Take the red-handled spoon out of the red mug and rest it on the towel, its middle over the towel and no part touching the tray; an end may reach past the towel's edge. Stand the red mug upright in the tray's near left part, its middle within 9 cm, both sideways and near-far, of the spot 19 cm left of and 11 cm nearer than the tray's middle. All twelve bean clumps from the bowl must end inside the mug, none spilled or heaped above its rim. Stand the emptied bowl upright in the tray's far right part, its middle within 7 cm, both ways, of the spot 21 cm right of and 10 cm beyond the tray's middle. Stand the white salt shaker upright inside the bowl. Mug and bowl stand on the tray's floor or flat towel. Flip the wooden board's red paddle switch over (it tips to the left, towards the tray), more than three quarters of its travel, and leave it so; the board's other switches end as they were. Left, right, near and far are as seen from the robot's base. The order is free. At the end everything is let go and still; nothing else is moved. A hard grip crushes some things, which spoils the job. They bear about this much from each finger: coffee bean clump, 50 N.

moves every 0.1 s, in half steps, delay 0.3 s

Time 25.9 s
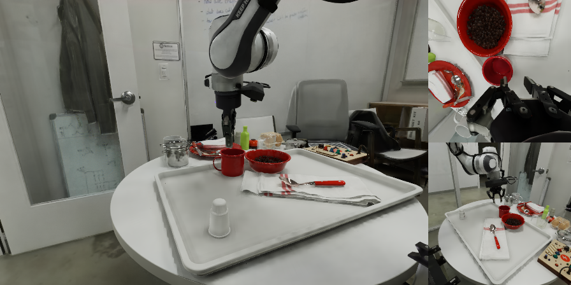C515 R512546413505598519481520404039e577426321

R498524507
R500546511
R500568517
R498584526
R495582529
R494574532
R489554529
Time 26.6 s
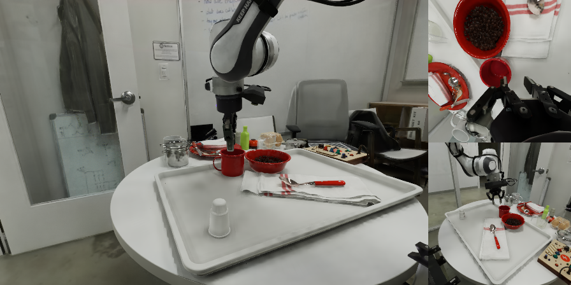C515 R513550412506598518482519404039e576427322

R485540531
R482526527
R482518527
R481514526
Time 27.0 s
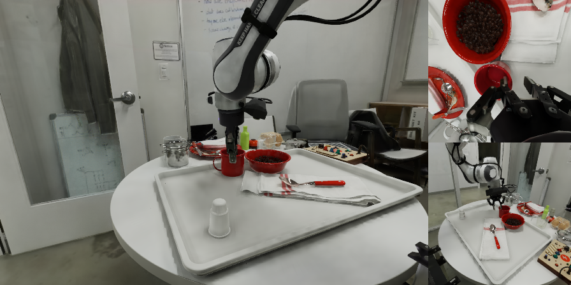C515 R515559412506598518482519404039e574432324

R483512525
R483514525501500504461
R485514524501500504461
R488514521501500504464
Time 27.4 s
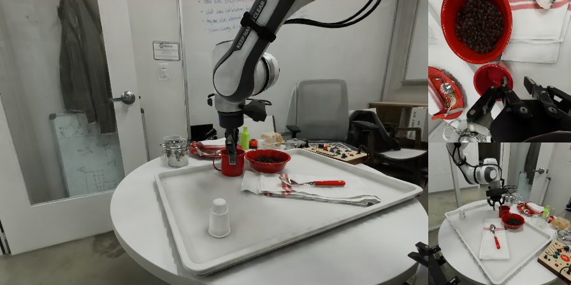C515 R514560413506598519482519404039e574433325

R491512516501500502474
R494508506501500502484
R496502501500500500493
R499504496498500501494
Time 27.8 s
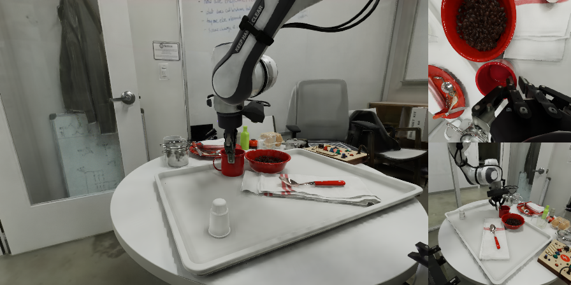C515 R513561415505598519481520404011e573434326

R500504494498500501494
R500502494
R500502494
R500502494
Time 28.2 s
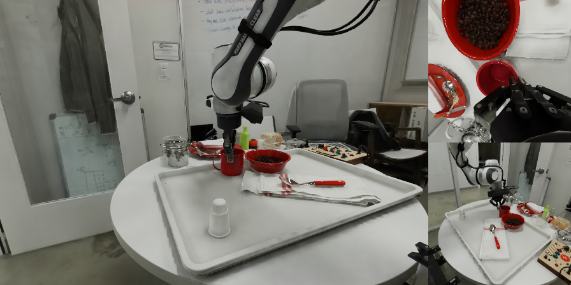C515 R512561417505598520481520404006e573435327

R500502494
R502458493
R502412493
R505370483
R510336473
R515362471
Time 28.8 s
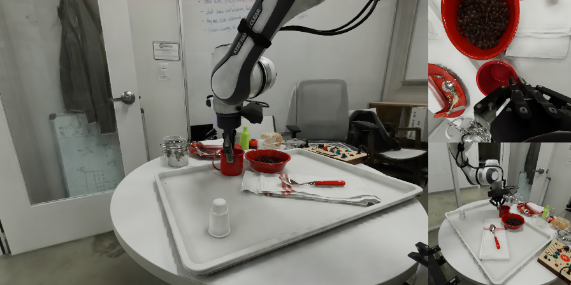C515 R512561417504598520481520404006e574434327

R523396443499504496494
R528434416498508494494
R532456398500512494494
R535464386500516494494
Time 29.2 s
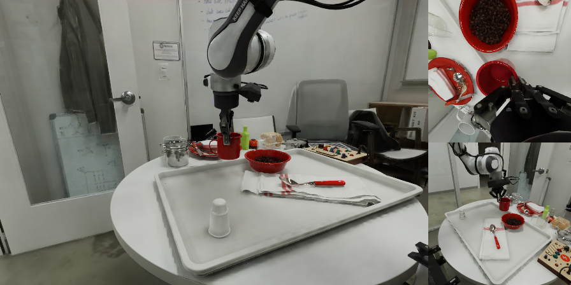C515 R510544416502598520481520404006e577428323

R538466385502518495494
R543466387504518494494
R542468420507514495494
R541468422507514495494
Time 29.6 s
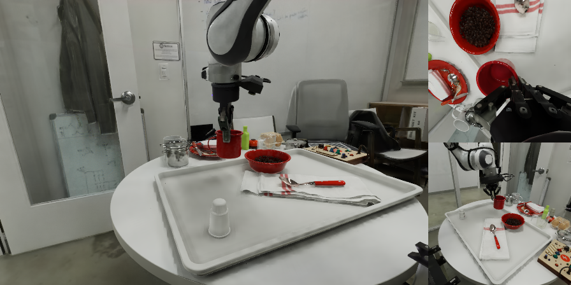C515 R509541404503599517478517404006e580422317

R541470422508516497494
R539472410508516497494
R535472431508514499494
R534472427508514499494
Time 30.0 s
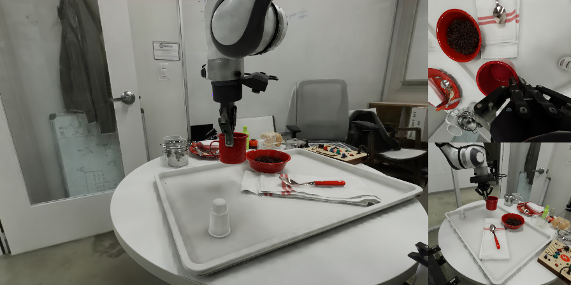C515 R511540390506599515473516405006e583416311

R535472424510514499494
R535472412510516499494
R531472432509512501494
R530476428509512501494
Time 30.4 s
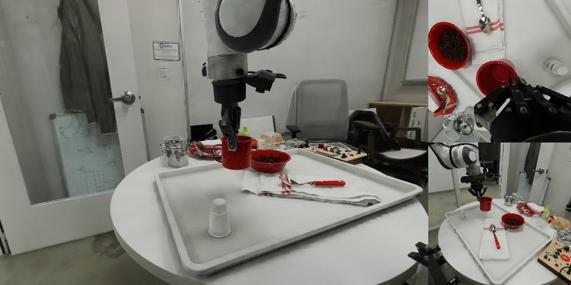C515 R512540379507599515468516407006e585413306

R531482426509514501494
R532488415509516501494
R529512418507514502494
R528534427507512502494
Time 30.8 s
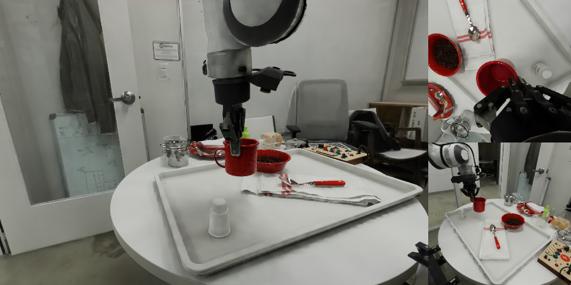C515 R513540368509599515464517408006e588410301

R526530453507508502494
R523540475507506502494
R516544492509506501494
R513548500508504499494
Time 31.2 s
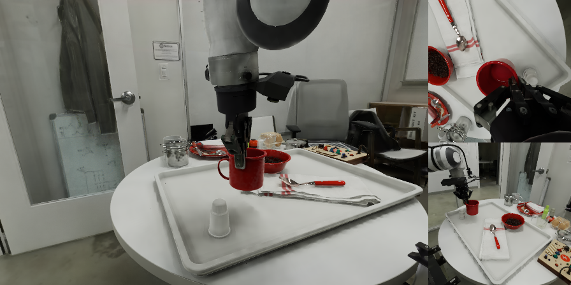C515 R515544356509598515459517410006e589409299

R511534502508504499494
R510528505506504500494
R508520506506504500494
R506516506507504502494
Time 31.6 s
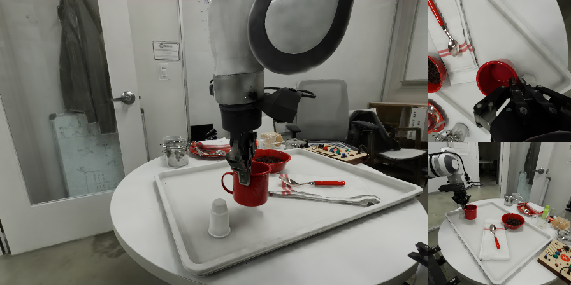C515 R516552353509598515458517411006e586410299

R507514508507504502494
R505512509507502502494
R507510508506502500494
R508508510506502500494
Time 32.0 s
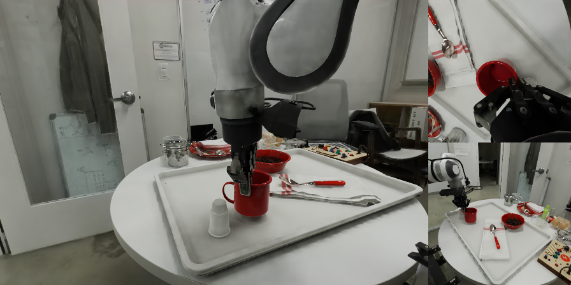C515 R516557353510598515458517411006e583412301

R508508510506504500494
R506502511508504499494
R506502511506504500494
R506502511506502500494
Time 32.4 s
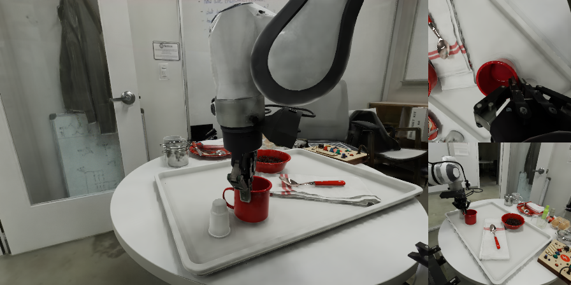C515 R517561352509598515458517411006e581414301

R506502511506502500494
R506502511506502500494
R506502511506502500494
R507502508506502500494
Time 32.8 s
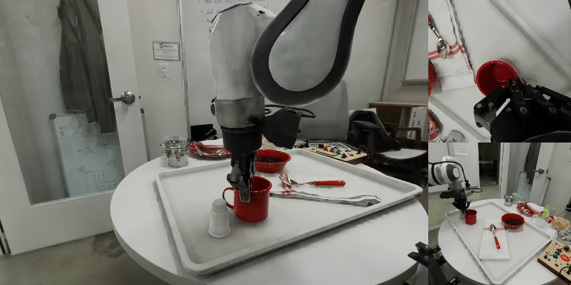C515 R516561353509598515458517411006e581414301

R508500506
R507500502
R506498500
R506498498
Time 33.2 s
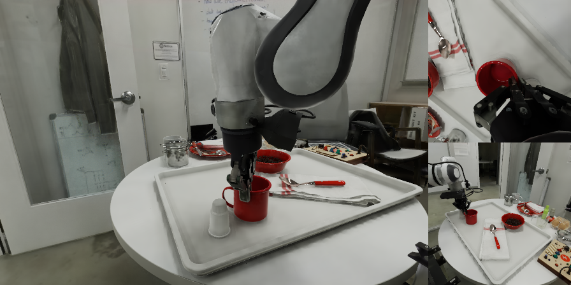C515 R516561354509598517458519411006e581414302

R505498496
R505498496
R505498496
R503498497
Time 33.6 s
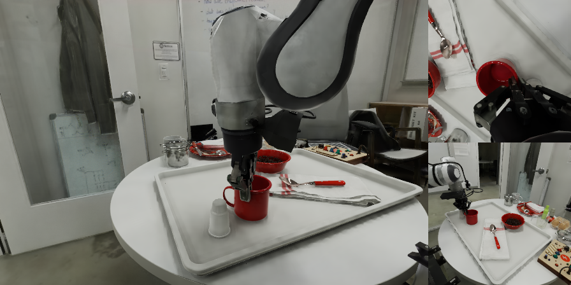C515 R517561354509598518457520412006e580414302

R503498497
R503498497498502501526
R503498497498502501526
R503496497500500500524
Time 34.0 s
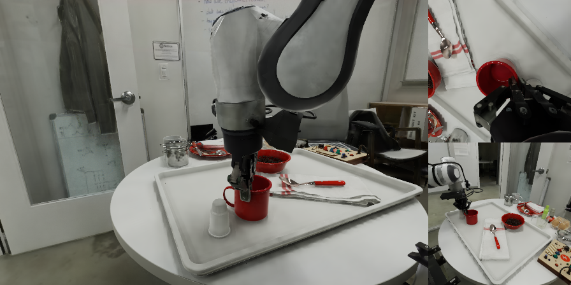C515 R517561354509598518457520412006e580414301

R497494499500500500515
R494492502501500502505
R494490502
R494492502
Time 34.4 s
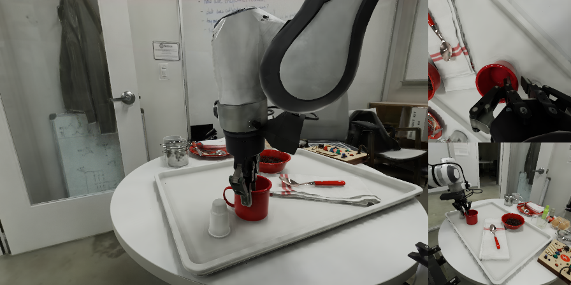C515 R518562354510598518457520412029e580414301

R496494501
hold
hold
hold
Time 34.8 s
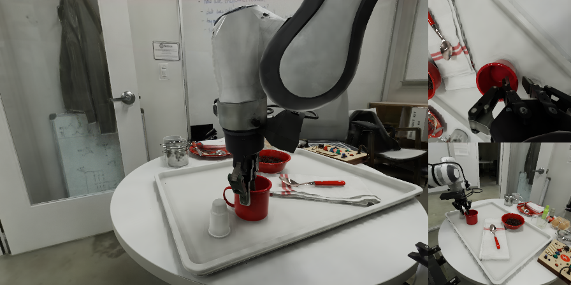C515 R517561354509598518457520412032e581414301

hold
R498458494
R496414489
R511402509495506504500
R529406530490512508500
R542430536486514509500
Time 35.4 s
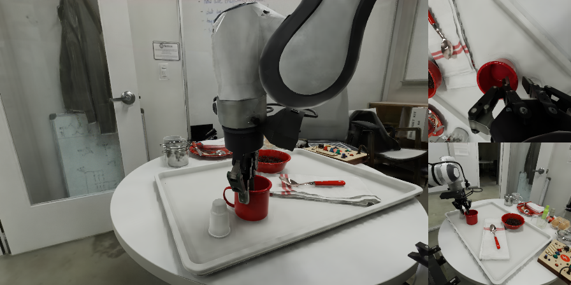C515 R517559354509598518457520412032e582413301

R556462552484514508500
R562484561482514510500
R561496566481516511500
R559498573481516513500
